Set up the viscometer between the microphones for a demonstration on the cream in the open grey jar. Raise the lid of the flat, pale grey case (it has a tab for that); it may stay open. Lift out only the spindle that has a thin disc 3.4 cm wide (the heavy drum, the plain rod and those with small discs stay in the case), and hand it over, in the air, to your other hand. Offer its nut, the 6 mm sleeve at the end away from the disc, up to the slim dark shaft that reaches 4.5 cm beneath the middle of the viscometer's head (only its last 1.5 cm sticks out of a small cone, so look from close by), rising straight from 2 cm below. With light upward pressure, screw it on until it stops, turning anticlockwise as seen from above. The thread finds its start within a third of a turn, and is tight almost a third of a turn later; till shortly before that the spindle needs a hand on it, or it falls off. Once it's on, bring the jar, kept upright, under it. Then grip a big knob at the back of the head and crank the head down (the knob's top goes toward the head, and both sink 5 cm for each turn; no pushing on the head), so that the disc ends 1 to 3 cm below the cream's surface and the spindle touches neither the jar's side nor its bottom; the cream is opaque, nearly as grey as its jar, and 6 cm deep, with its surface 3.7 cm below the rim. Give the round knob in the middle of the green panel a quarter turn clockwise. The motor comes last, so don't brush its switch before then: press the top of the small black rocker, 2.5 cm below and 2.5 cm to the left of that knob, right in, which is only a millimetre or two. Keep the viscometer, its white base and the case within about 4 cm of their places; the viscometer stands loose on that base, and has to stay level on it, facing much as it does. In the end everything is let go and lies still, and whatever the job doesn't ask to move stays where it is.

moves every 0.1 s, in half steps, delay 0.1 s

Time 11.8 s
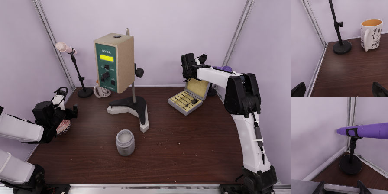C539 R584603445564535568572503431044 L391622391488522597598521507095

R515508531494486515500
R516508533494486515500
R514508530497488513500
R511508527497490513500
R507508525499490511500
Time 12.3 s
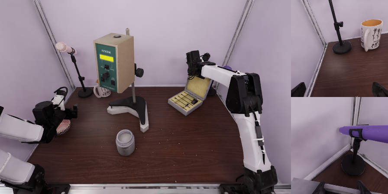C539 R588603449558542570576505435044 L391622391488522597598521507095

R510508525499492511500
R509510526499492511500
R505508522500492510500
R502508519502494509526
R497506515501494507526
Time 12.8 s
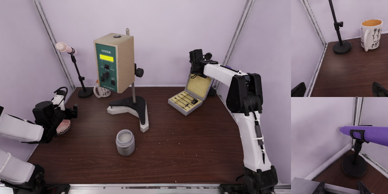C539 R591604451555545570577506436048 L391622391488522597598521507095

R493506513501494507517
R490506513501494507500
R486510511499494506500
R488514510499494506500
R492516506
